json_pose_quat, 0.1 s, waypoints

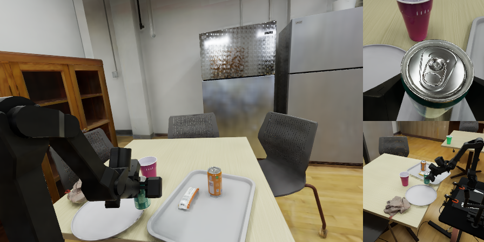R 370 91 114, 79 20 -58, 23 -97 -1, 53. Camera -96 -251 479, 92 32 -24, 30 -95 -10
{"arm": {"position": [0.370, 0.091, 0.114], "rotation": [0.059, -0.884, -0.100, -0.454], "gripper": 0.053}}

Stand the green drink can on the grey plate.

{"arm": {"position": [0.372, 0.181, 0.115], "rotation": [0.108, -0.868, -0.191, -0.446], "gripper": 0.042}}
